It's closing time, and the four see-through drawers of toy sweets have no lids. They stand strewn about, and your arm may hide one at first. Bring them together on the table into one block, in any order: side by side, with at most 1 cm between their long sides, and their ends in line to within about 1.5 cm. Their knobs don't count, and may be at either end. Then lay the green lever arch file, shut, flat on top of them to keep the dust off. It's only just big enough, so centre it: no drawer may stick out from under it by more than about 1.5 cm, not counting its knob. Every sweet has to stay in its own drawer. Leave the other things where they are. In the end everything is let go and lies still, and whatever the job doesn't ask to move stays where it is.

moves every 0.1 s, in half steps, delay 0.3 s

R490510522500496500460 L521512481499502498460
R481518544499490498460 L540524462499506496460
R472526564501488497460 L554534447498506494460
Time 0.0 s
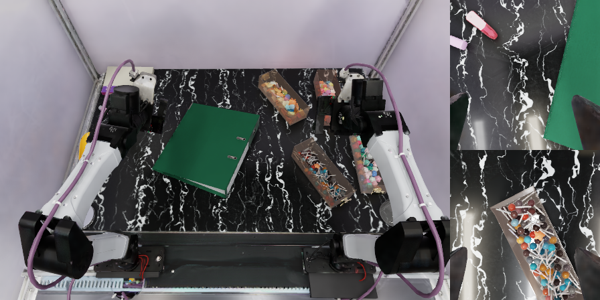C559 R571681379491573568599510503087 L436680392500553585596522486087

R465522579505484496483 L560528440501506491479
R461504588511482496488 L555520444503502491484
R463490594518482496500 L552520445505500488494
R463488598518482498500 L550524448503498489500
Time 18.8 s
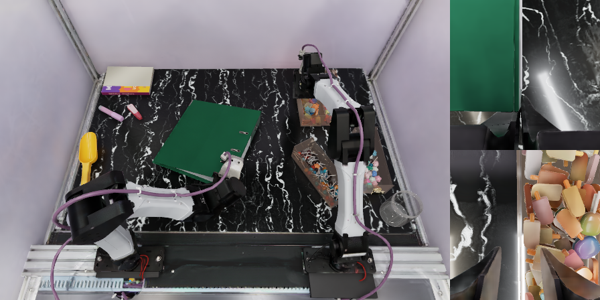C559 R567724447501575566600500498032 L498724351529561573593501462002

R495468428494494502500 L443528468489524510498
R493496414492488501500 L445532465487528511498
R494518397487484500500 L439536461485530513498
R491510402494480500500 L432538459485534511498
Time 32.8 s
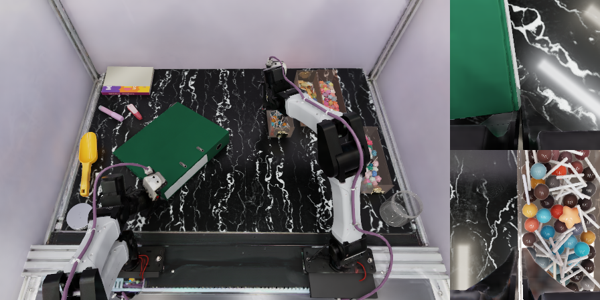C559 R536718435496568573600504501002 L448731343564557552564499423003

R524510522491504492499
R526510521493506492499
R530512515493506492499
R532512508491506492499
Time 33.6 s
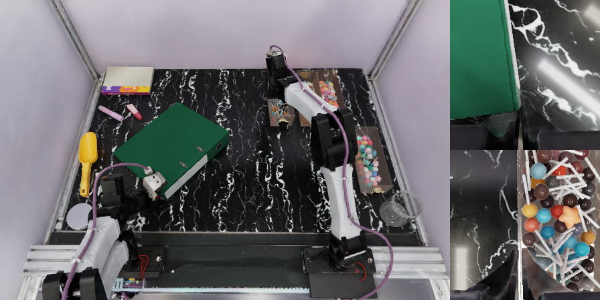C559 R538719445497569572600503501002 L448731343564557552564499423003

R525506500494506494499
R525508494494506494499
R524506490494506494499
R522506491494506494499
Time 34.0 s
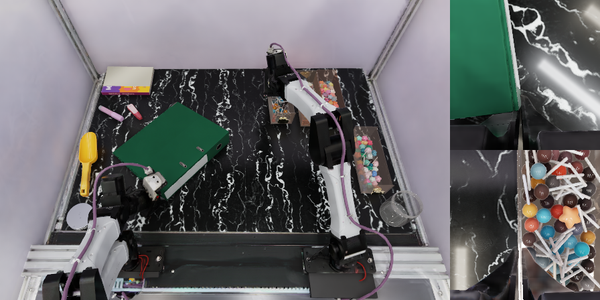C559 R538719448496569572600503502002 L448731343564557552564499423003

R523506493494506494499
R521504493496506493499
R518502496498506494499
R514502498499506496499
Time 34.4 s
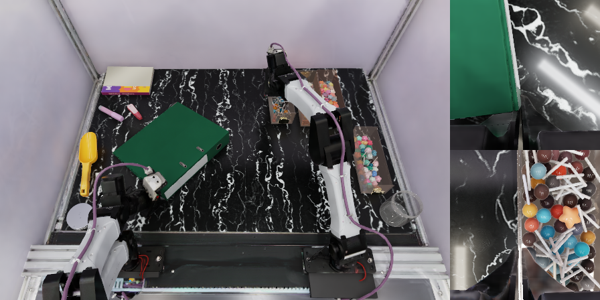C559 R539720447497570571600503502002 L448731343564557552564499423003

R510500499
R506500498
hold
hold
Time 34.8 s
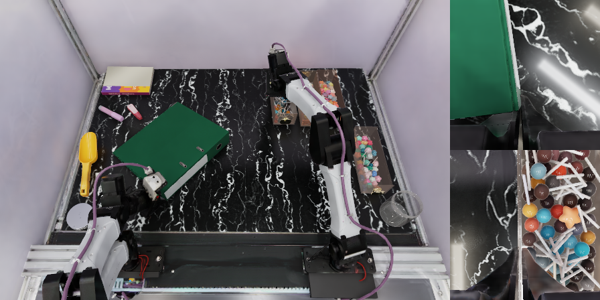C559 R541720447499571570600501500002 L448731343564557552564499423003

hold
hold
hold
R506504500
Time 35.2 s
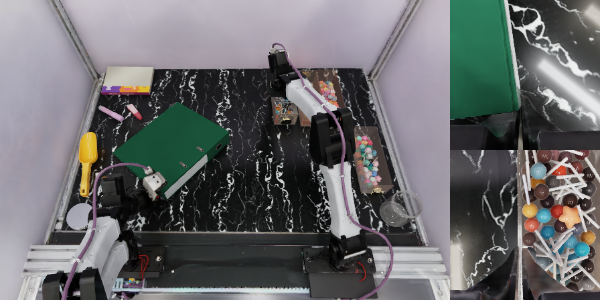C559 R541720447501571570600500499002 L448731343564557552564499423003

R515510499
R515510499
R516512499
R513506502
R508502504
R508500504
R509498501
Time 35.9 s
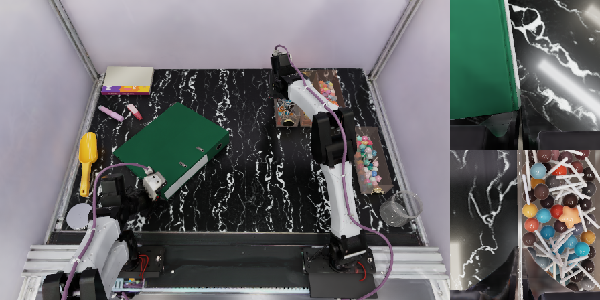C559 R545723446502573569600500497002 L448731343564557552564499423003

R511500501
R508498498
R504496492
R499496492
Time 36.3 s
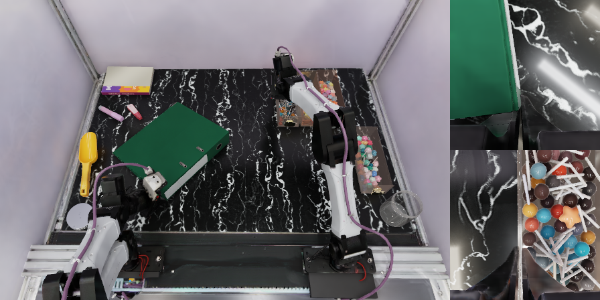C559 R547724447503571570600500496002 L448731343564557552564499423003

R499498492
R499498492
R499498492
R499496492
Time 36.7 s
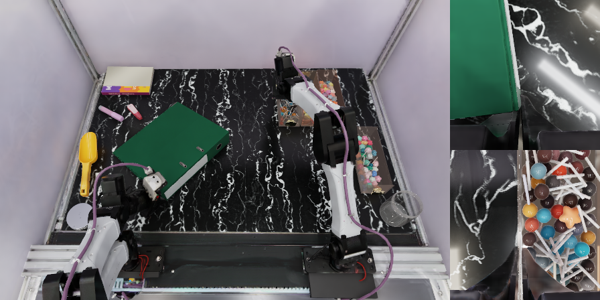C559 R547724448503571571600500496002 L448731343564557552564499423003

R498498492
R496498493
R496498495
R496498495
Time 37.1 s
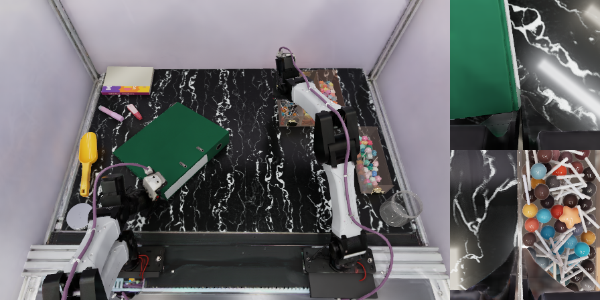C559 R548724447501570571600500498002 L448731343564557552564499423003

R498498494
R498498494
R498498494
R499498496
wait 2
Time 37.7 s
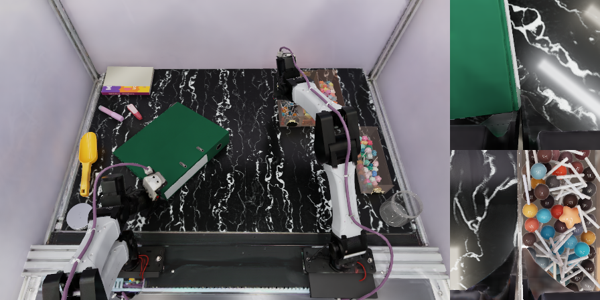C559 R548724447501571571600501498002 L448731343564557552564499423003

hold
hold
hold
hold
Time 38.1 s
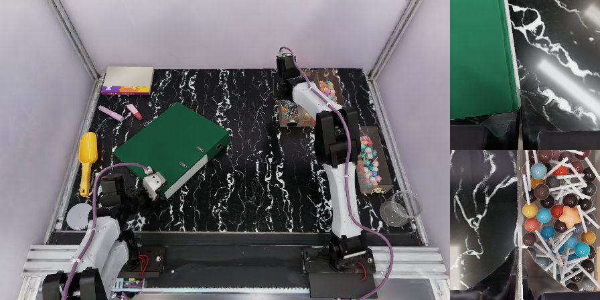C559 R548724447501571570600501498002 L448731343564557552564499423003

R498502501500500500531
R498504501500500500531
R499482490502500499526
R497460478
R507438456
R512422441
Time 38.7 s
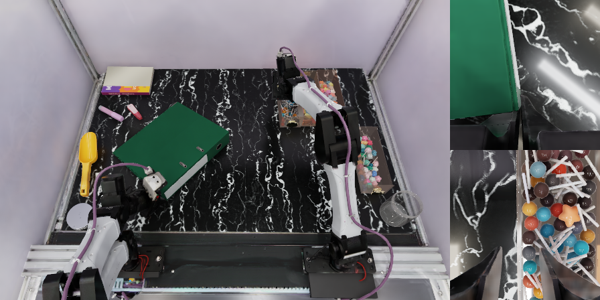C559 R548724446501571570600501498032 L448731343564557552564499423003

R533444433
R545472433
R559502435
R549520463
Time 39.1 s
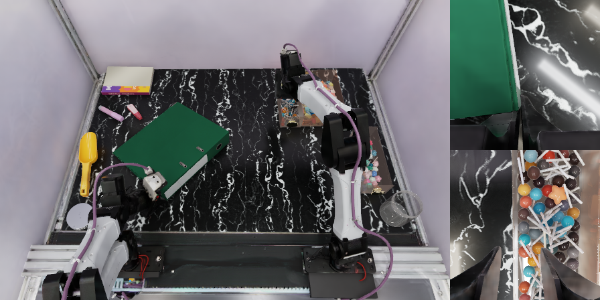C559 R550711438500570571600501499032 L448731343564557552564499423003

R548520467
R544512469506498500500
R552510454506496500500
R543500471508496499500
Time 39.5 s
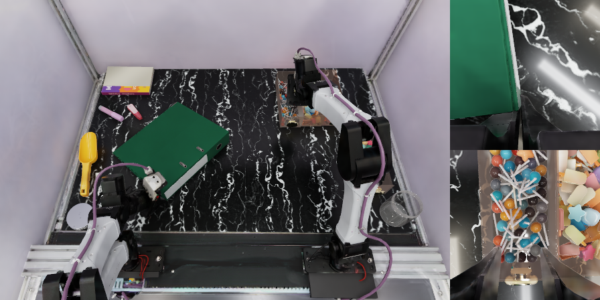C559 R559710427502572569600500496032 L448731343564557552564499423003

R545494477510496499500
R544500475510496499500
R553514457506496500500
R544514469
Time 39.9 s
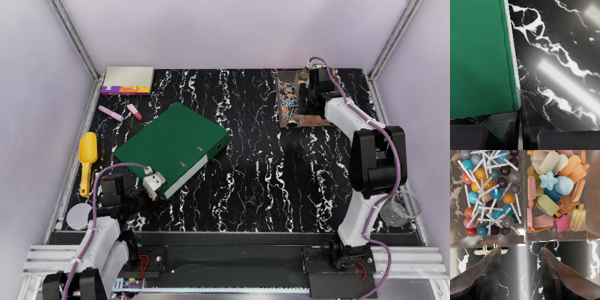C559 R567709418503571570600501496032 L448731343564557552564499423003

R546506472506496500500
R545504471506494498500
R553512455504492499500
R544512467504494499500
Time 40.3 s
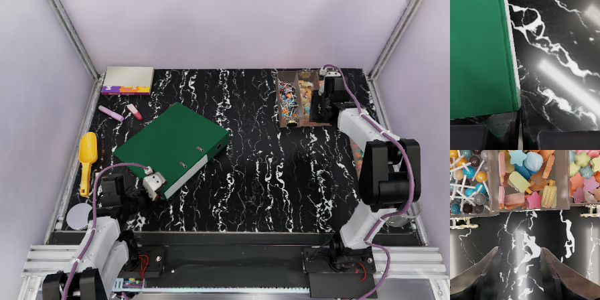C559 R575708410503571571600501495032 L448731343564557552564499423003

R544510467504494499500
R544512467504492499500
R552516454502492499500
R543516465502494499500
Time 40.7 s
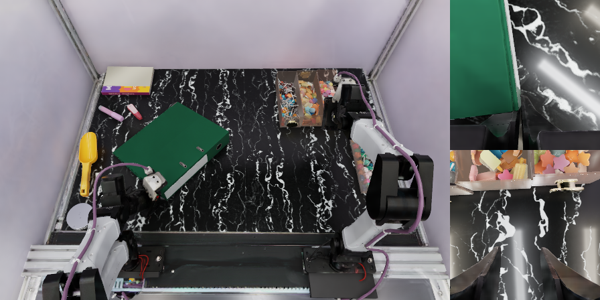C559 R584707402503570572600501495032 L448731343564557552564499423003

R541512465504492499500
R541516464502490499500
R548520453500490500500
R545518462500494500500
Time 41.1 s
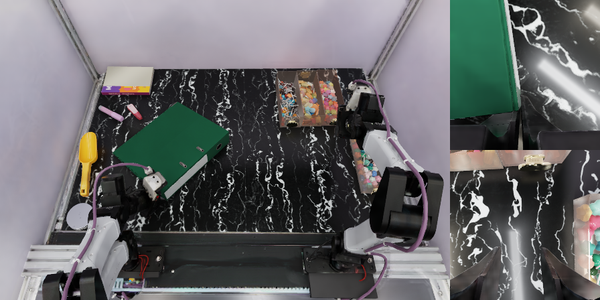C559 R592706394504569573600501494032 L448731343564557552564499423003

R532518469498490501500
R520524472496490501500
R520528470495490504500
R518530471495492504500
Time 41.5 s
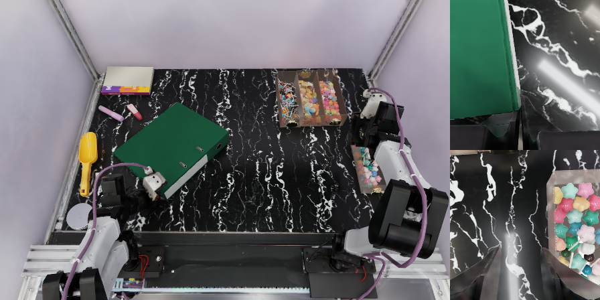C559 R601705387505566575600500493032 L448731343564557552564499423003

R512526477495492504500
R507526483495492504500
R504526486495492504500
R506528487493492504500
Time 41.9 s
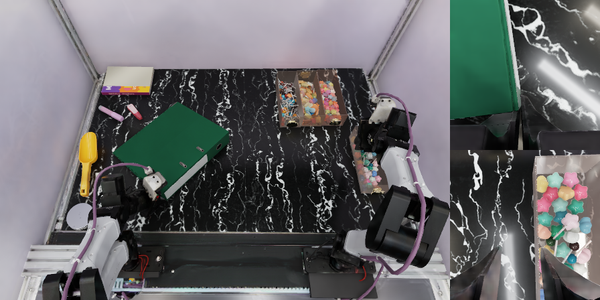C559 R605705382505566575600500494032 L448731343564557552564499423003

R506528487493492504500
R506528487493492504500
R501526491495494504500
R499526496495494504500
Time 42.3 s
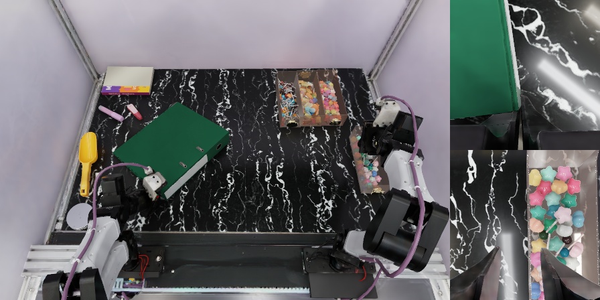C559 R607705380504566575600500495032 L448731343564557552564499423003

R493526498495494504500
R494526500495494504500
R494526500495494504500
R496526499495496504500
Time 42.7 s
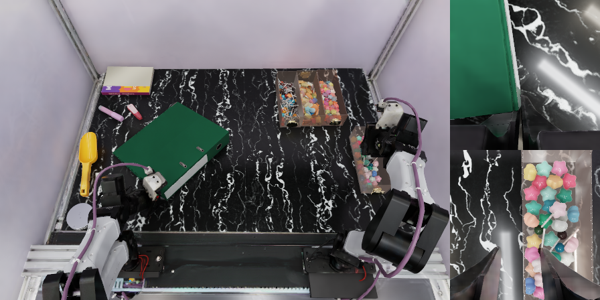C559 R608705379504566575600499495032 L448731343564557552564499423003

R496526501495496504500
R499522503495498504500
R501516504
R501506504
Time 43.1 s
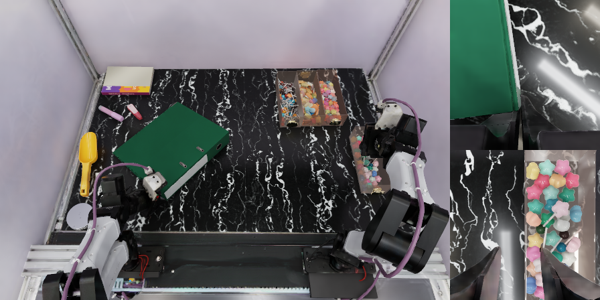C559 R607706378502567574600500497032 L448731343564557552564499423003

R503498503
R501494504
R501494504
R501496504
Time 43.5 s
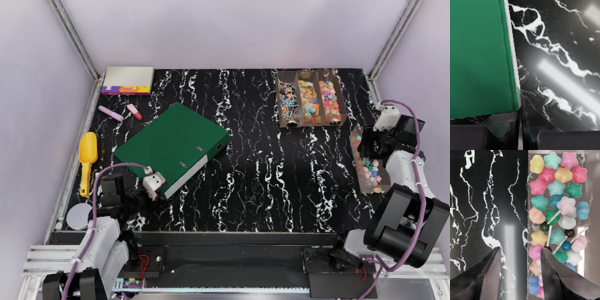C559 R607709378500569572600502498032 L448731343564557552564499423003

R501496504
R501496502
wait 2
R504524501
R507544502502502499500
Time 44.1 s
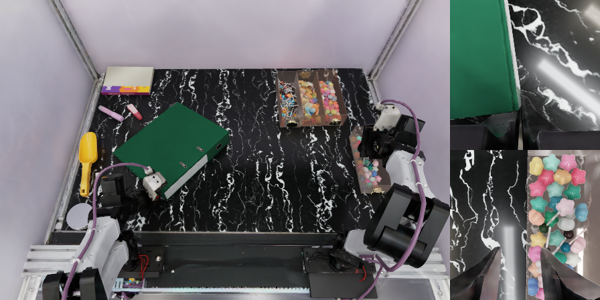C559 R607709379501568573600501498032 L448731343564557552564499423003

R509562501
R508550499
R508536504
R507524508
R504526507
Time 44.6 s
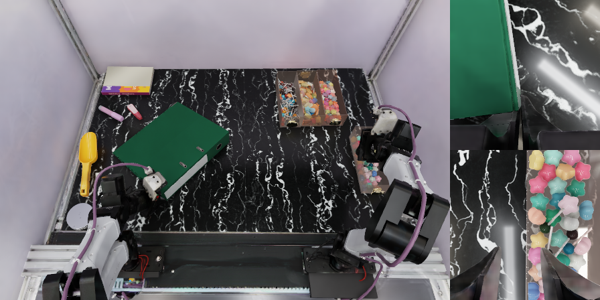C559 R607717378501570572600502497032 L448731343564557552564499423003

R503530503
R503526501
R503522501
R503522501
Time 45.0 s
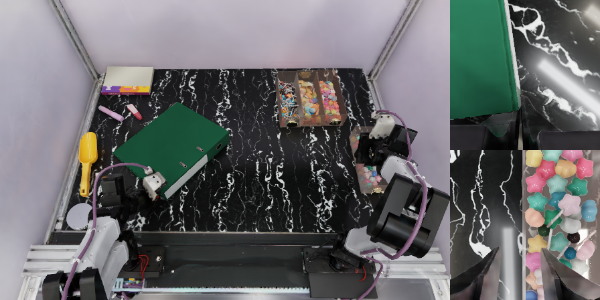C559 R608720379501568573600501497032 L448731343564557552564499423003

R502524499
R502522499
R502516499
R500510500
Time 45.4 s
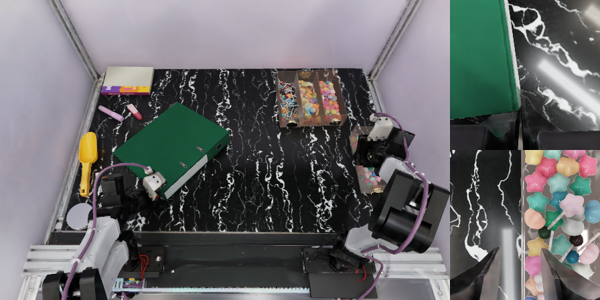C559 R608723379502568574600501497032 L448731343564557552564499423003

R499506498
R499506496
R499508496
R498508494
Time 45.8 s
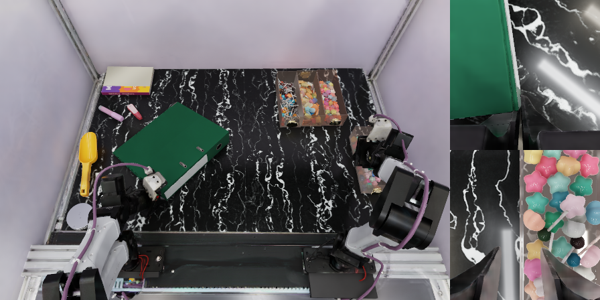C559 R609724379502567574600501497032 L448731343564557552564499423003

R499508496
R499506496
R499504498
hold
hold
